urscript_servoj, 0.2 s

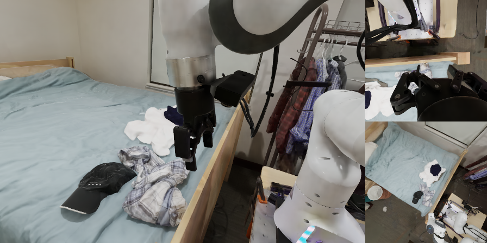R joints 7 -29 18 -151 10 110 23, 285 144 417, -20 -6 -98, 7 99 -8, 88. Camera 201 491 661, 33 -85 -41, -91 -40 9
servoj([0.1229, -0.5114, 0.3080, -2.6439, 0.1772, 1.9275, 0.3967])
rq_move(0)

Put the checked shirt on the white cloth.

servoj([0.0157, -0.3632, 0.2236, -2.5925, 0.0792, 2.0544, 0.2820])
